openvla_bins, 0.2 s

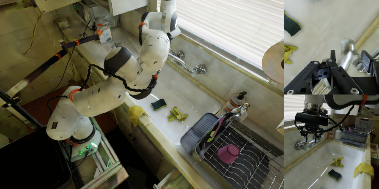R 175 -301 1020, 12 54 84, 29 -82 48, 49. Camera 1006, 0 -61 -79

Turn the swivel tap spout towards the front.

128 132 133 128 128 128 139
